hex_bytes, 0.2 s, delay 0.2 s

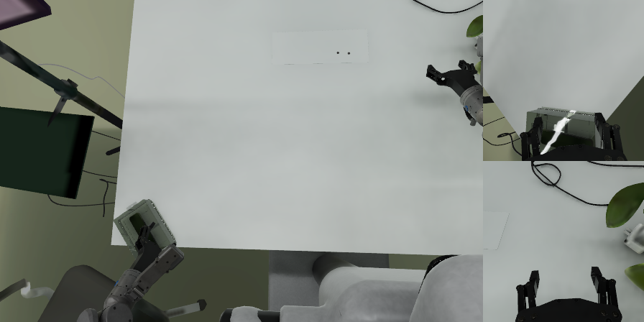R 443 881 422, -8 59 81, 99 -1 10, 72. L -306 874 -16, 13 76 64, 59 46 -66, 72. Camera 991, -11 97 20, 99 11 0

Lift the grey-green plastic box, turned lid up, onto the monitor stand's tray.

8008008008008008000007298E175C96E7628A1000
